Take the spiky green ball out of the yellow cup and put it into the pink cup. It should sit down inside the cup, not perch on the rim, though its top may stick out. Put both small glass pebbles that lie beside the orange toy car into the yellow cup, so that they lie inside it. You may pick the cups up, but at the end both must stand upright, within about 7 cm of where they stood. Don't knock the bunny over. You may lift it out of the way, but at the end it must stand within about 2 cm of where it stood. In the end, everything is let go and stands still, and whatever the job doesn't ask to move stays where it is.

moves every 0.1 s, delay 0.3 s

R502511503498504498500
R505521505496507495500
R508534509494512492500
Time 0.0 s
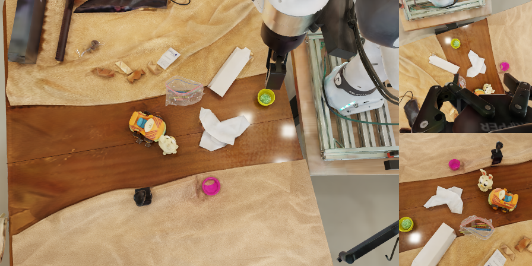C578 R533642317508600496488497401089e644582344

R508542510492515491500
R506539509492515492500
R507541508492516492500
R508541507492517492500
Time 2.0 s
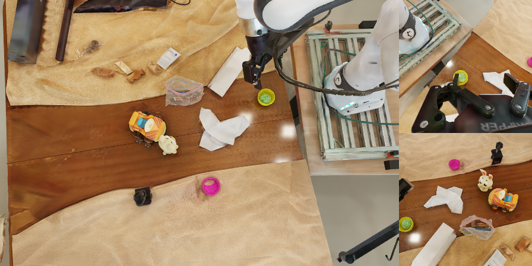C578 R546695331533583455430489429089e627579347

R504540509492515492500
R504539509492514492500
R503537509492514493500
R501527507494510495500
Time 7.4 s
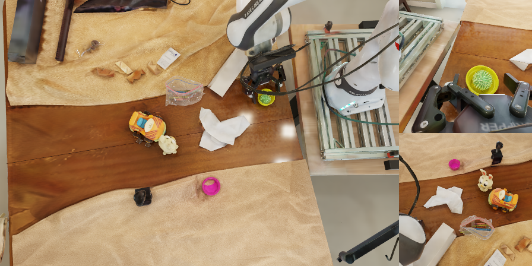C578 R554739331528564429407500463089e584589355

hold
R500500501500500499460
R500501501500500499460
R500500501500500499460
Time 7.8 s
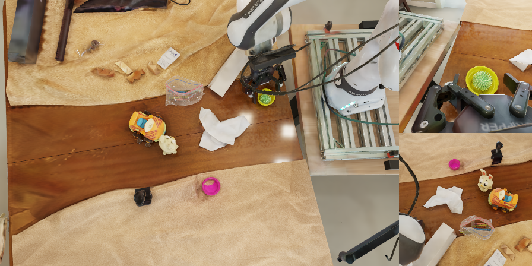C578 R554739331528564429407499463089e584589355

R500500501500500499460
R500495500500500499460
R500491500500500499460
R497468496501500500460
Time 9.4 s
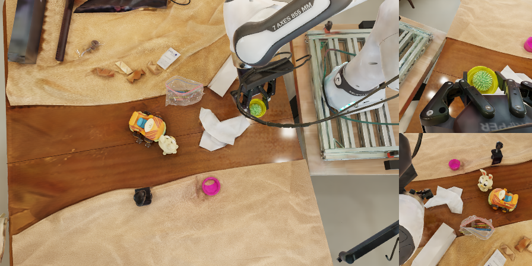C578 R540716313527576441410497456059e607580346

R470505468509493503490
R466506465511493504490
R471506470509494502490
R470507468509494503490
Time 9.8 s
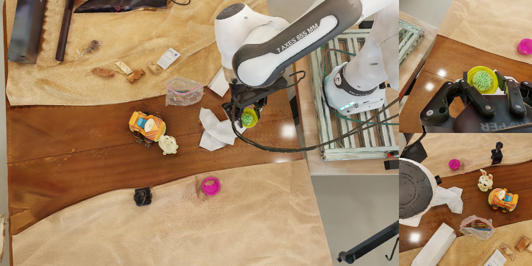C578 R533715305525583449413497451059e606580343

R468508467510494504490
R464509463511493505490
R471508468509494503490
R470510465510494504490
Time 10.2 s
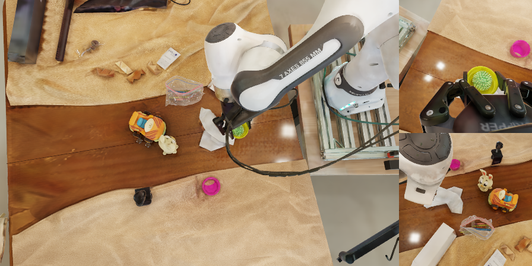C578 R526715297523588459415498447059e602581341

R468513465511494506490
R464514462513494507490
R463516457514494509490
R464518457513494509490
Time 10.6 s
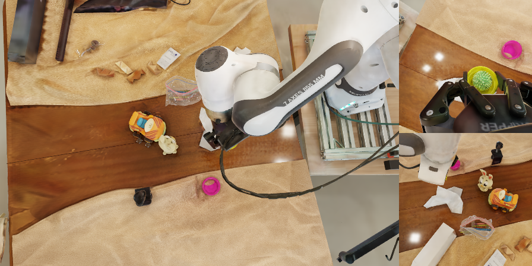C578 R518716288520593469418498442059e596583337

R467519460512494508490
R475516470509495505490
R477515475508496505490
R478513480507497504490
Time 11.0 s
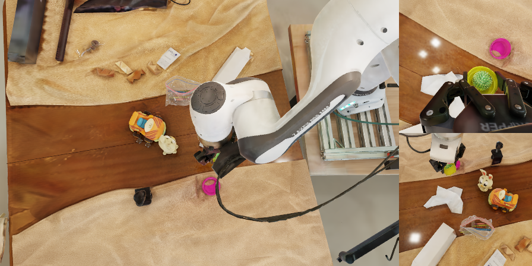C578 R510718279511598483422499438059e590586333

R480512482507497504490
R482512483506497504490
R484511484505497503490
R486511485505498503490
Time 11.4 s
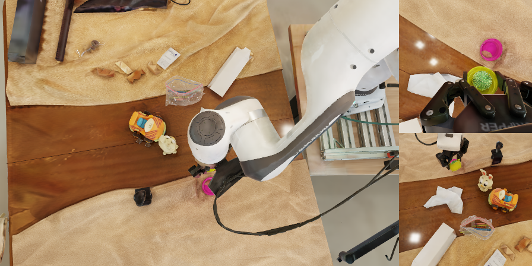C578 R505720272506599491424499435059e586589329

R487510486504498503490
R488510487504498503490
R488510487504498502490
R490509489504498502490
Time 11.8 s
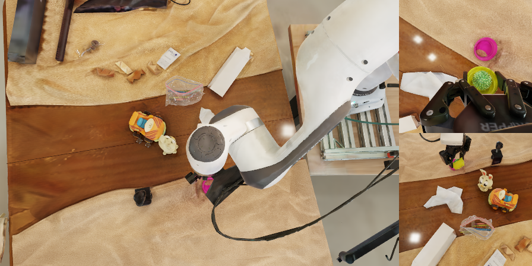C578 R501722269503600496425499434059e583591326

R492509491503498501490
R494508493
R495507494
R495506495
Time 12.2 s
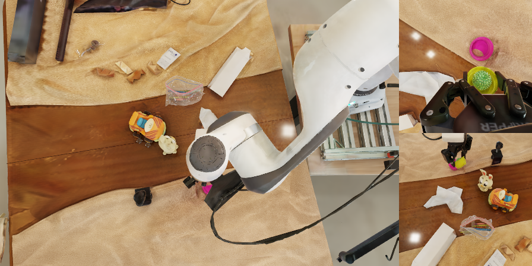C578 R500723267500600498425499434059e582592324

R496506495
R497506495
R498505496
R499502498
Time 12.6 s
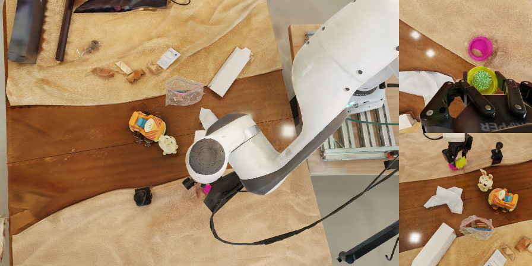C578 R499723267500600499426499433059e581593324

hold
R501498502
R502498502
R502498502
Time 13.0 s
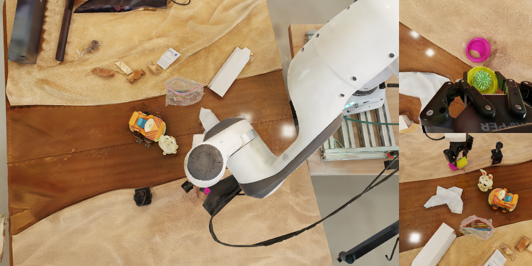C578 R498725265500600500426500432059e580594322

R502498501
R502498501
R502498501
R501498501
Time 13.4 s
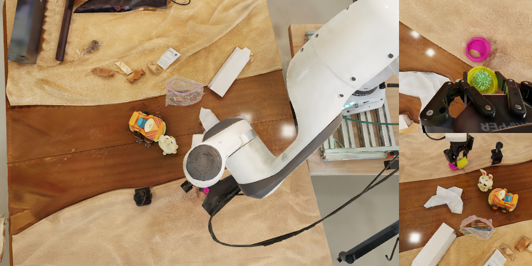C578 R498725265500600500426500432059e580594322

R501498501
R501498501
R501498501
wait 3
R502501501
R502501501
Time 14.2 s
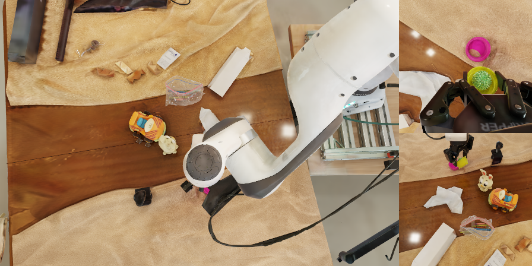C578 R498724265500600500426500433059e580594322

R502501501
R502503500503500503490
R502505499507500506490
R502508497511500511490
R502510495514500514490
R502511493515500515490
R500512492515500516490
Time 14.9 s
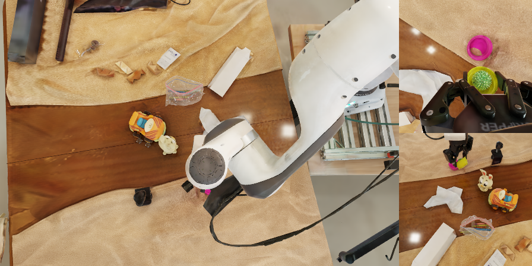C578 R498725266497600505426501432059e581594321

R499512493515500516490
R498513494515500516490
R498513495516500515490
R497513495516500515490
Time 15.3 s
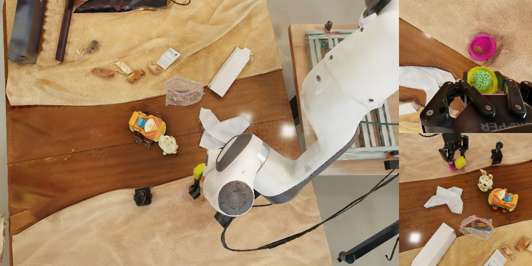C578 R499726266482596521427501432059e584594316

R496510494516500515490
R494507492516500515490
R493505491515500514490
R493504490515500514490
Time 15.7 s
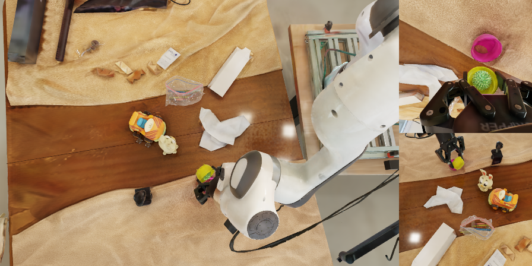C578 R501728266468588536427501432059e586596309

R493505490515500514490
R494505489515500514490
R494506489516500514490
R494507488516499514490
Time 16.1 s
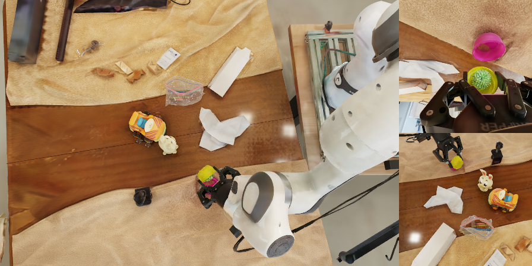C578 R502728266456576549426501433059e588599302

R494508489511499511490
R493509490507499507490
R493508492503499503490
R492505494
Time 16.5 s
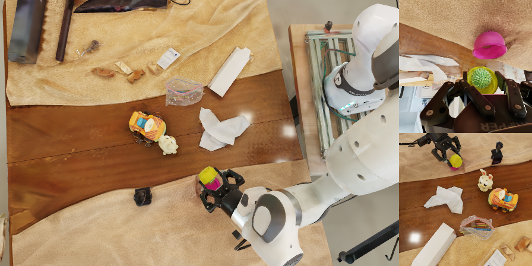C578 R502727265447561559426501433059e590604295

R493505494
R495505494
R497506494
R498506495
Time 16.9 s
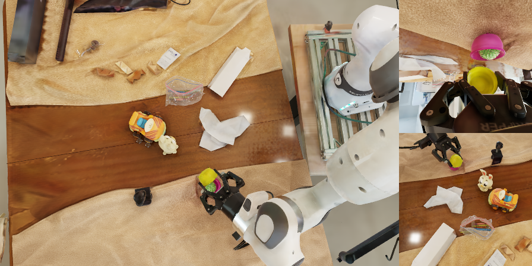C578 R501728264445557561426500433059e591607292

R499504496
R500502498
hold
hold
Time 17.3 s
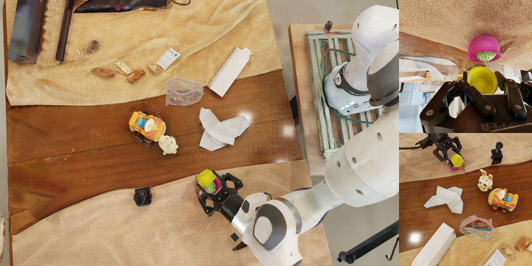C578 R500729263444556561426500433059e590608291

R500498501
R500498501
R501498501
hold
R501499501
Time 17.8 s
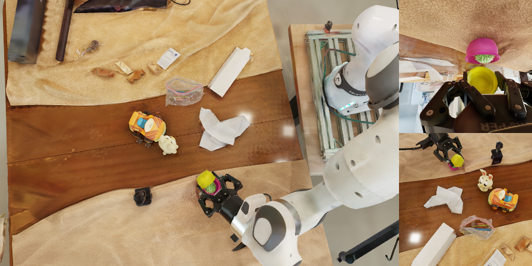C578 R500730263444556561426500432059e590609290

R502499501
R502499501
R502499501
R502499501
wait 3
R502500501
R502500501
R502501501
R501497501496500497490
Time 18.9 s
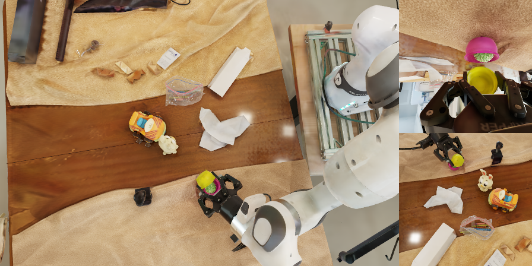C578 R500729262444556561426500432059e590609290

R500493502493500493490
R499487503487500488490
R499483505481501484490
R501480508478502482490
R504480511476502482490
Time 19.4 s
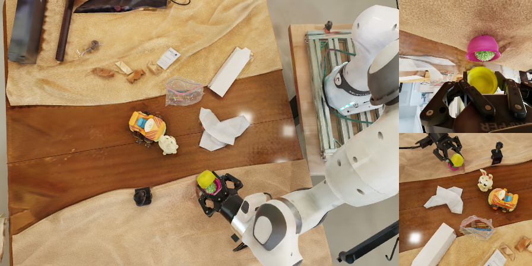C578 R500728263445558560427501432059e590607292

R511483516476502482490
R518487520476503483490
R526492527476505485490
R531495532476506486490
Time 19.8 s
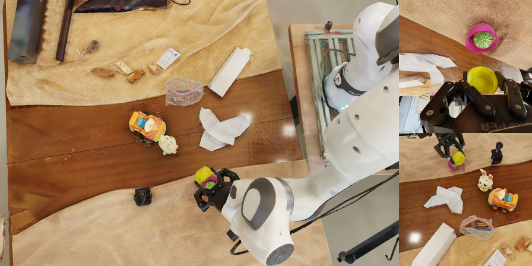C578 R499723265458577548425500433059e590598304

R525497524482505490490
R526497526482505491490
R528496526480506490490
R522498519484505492490
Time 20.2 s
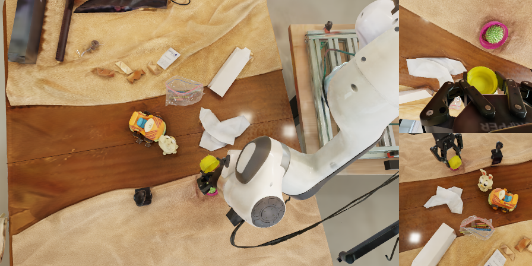C578 R505720273473591531422499437059e592590317

R521495525483506492490
R523495527481507491490
R518496520484506493490
R518494525483506493490
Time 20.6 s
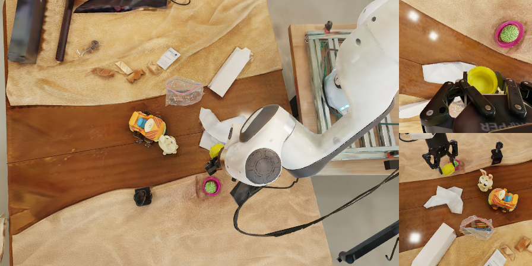C578 R512720281485597517419498442059e597585327

R520494528482507492490
R515495522485506494490
R515494527484507494490
R518493530482508493490
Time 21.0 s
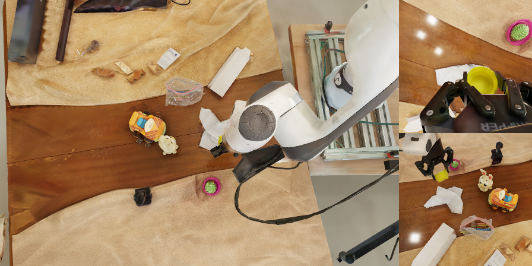C578 R519719289496600502415498447059e602582334

R513494523486507495490
R516495528485507493490
R519495530483507491490
R515496523486505492490
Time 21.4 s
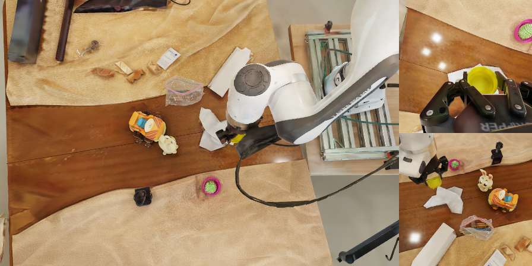C578 R525719296504599486412497452059e607580340

R515498528484506492490
R518500530482506492490
R514500524485505493490
R515504529484505493490
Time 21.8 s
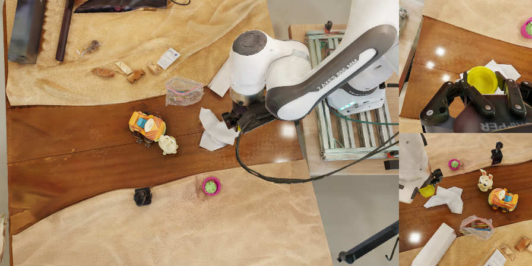C578 R531719305512595472410498457059e610580345

R516506530483505492490
R513507526485504493490
R512514531484504493490
R512519533484503493490
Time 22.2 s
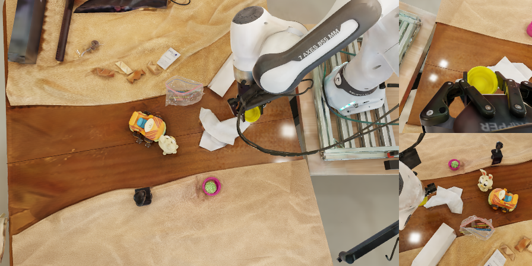C578 R538720312519588456408499460059e611580348

R511522532485503493490
R509527533487502493490
R504528530489502493490
R500528528490501494490
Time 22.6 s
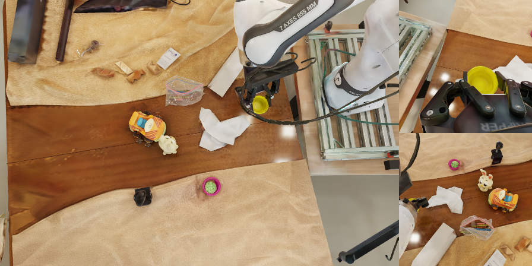C578 R545722320523577441408498461059e607580350

R497527525492501494490
R493521520496501495490
R490521516498502496490
R489519512500502497490
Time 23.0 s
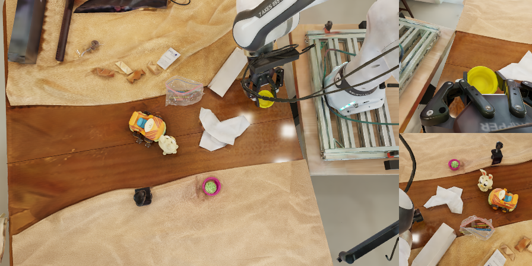C578 R551728326527567431408498462059e596583348

R488518509
R489517509
R489516508
R489516508
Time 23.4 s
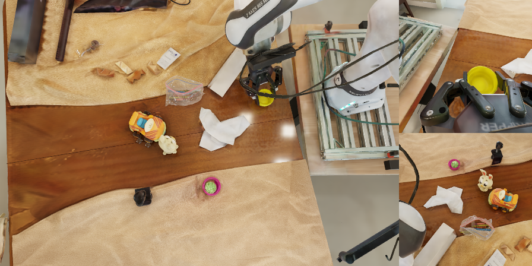C578 R552733329528564429408499462059e587586347

R489517508
R489515508
R490513508
R490510508
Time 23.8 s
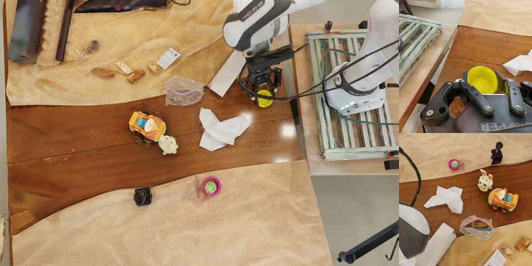C578 R552736329529564429408499462059e584588346

R489508508
R489507508
R489507508
R491506507
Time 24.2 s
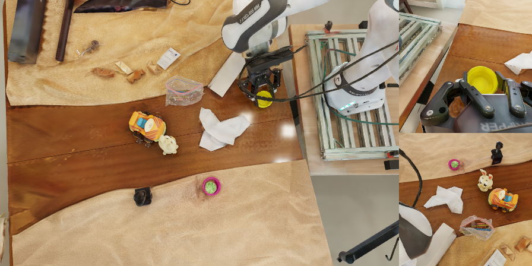C578 R552737329529564429408499462059e582589345

R494505505
R497503502
hold
hold
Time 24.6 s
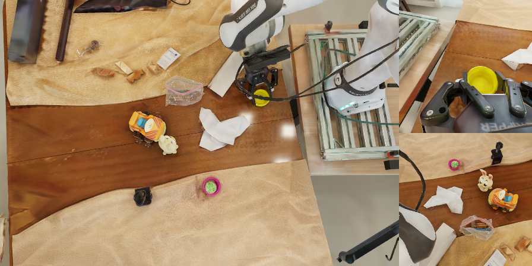C578 R550739331528565429407499463059e580590345

hold
hold
R500501500501500500525
R500501500501500500525
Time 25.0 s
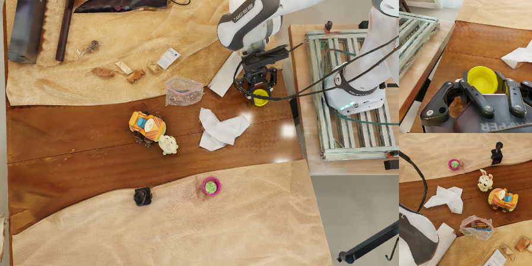C578 R549739331528564428407500463059e579591345

R500501500501500500525
R500501500500500500517
R500493502500500500508
R499486503
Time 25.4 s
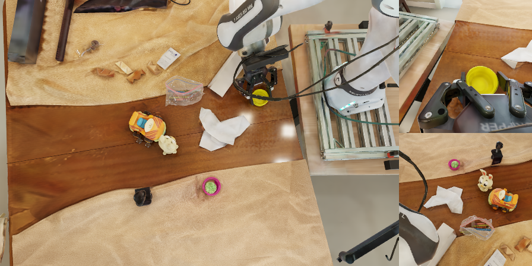C578 R549739331529564429407500463071e579591345

R499472505
R499457507
R495441504502502501500
R490430498504505501500
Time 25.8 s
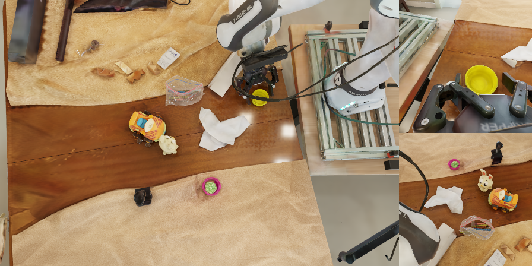C578 R549739331529564429407501463083e579591345

R481434490507507502460
R478443483508508502460
R475456481510508502460
R484472485509506501460
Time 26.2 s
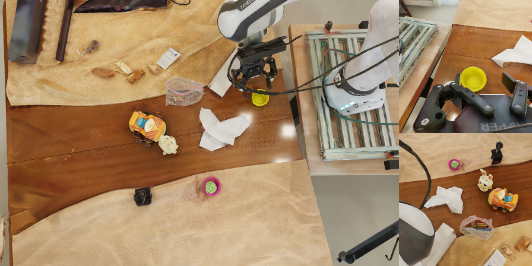C578 R543728333527568431406503466082e589586348

R482482486510505500470
R476489487510506499480
R468490487512507499490
R472492490510505500500
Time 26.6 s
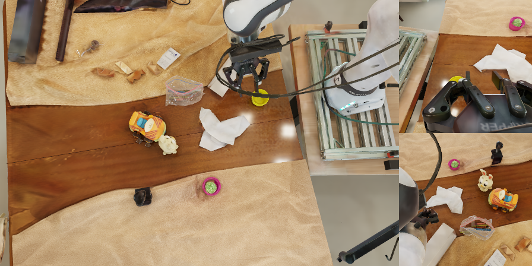C578 R533715329519574435403504475044e603581350

R469491490510505500500
R467492491511506500500
R461493491513507499500
R468495492511505499500
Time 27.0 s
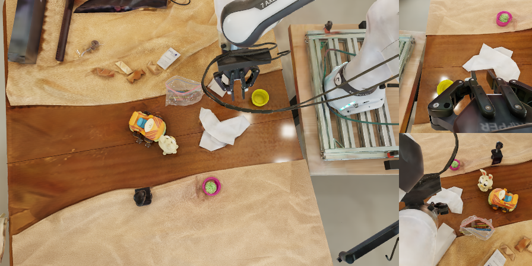C578 R524712324515580442402506484029e604581349

R466496491511505499500
R464497492512506499500
R459496492513507499500
R466496493511505499500
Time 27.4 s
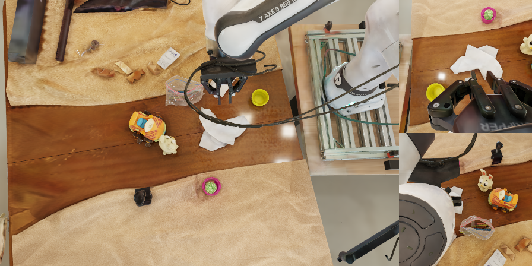C578 R513710320510585449401507492029e602581346

R464496492511506499500
R461497493512506499500
R456496493513507499500
R463497494511505499500
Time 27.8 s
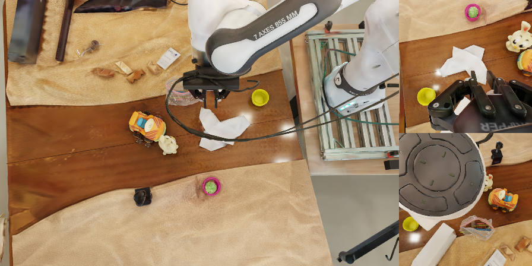C578 R502708316506590457400507501029e598582343

R461499493511506499500
R459500493512506499500
R454500493513507499500
R461500494511505499500
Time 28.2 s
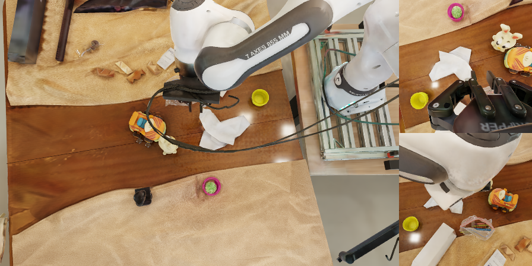C578 R491706312504594466401507509029e592585339

R459502493511505499500
R458503494512506499500
R455503493513506498500
R463502495511505498500
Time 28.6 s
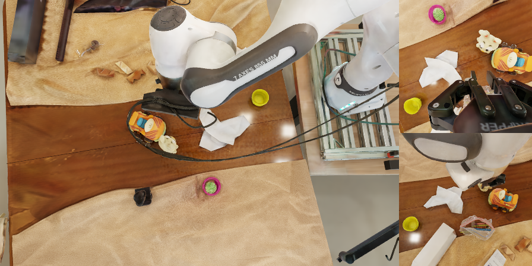C578 R480706308501597475402506518029e585588334

R462506495510504498500
R460510496510504498500
R457512496511505498500
R464510498509503498500
